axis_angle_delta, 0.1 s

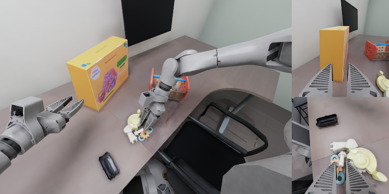R 339 -85 57, -27 36 -89, 93 32 -15, 27. L 417 211 216, 87 -34 -35, -37 -93 0, 47. Base. Head -12 48. Camera 48 11 625, 65 -19 -74, -19 -98 9

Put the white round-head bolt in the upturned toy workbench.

right position: -0.5 0.5 -1.1; rotation: 0.39 0.36 0.85 0.2; gripper: 2.7
left position: 0.0 0.0 0.0; rotation: 0.81 -0.48 -0.34 0.1; gripper: 4.8
base: 0.0 0.0 0.0
head: 0.0 -0.2
